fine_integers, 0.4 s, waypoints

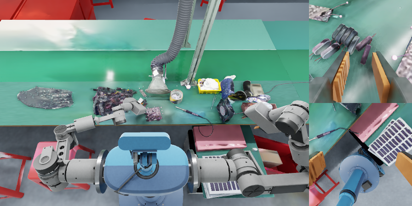R 220 -486 343, 27 4 -96, -66 -72 -22, 68. L 504 52 17, 50 -46 -74, -68 -74 0, 22. Camera -132 -26 1128, 51 0 -86, 0 -100 0
21986,-48625,34326,-27676,11094,-3618,6800,50390,5191,1721,25224,-9857,9816,2204

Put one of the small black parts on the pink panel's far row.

22013,-48597,34335,-27664,11087,-3625,6800,50366,4646,1898,23951,-11740,9286,1650
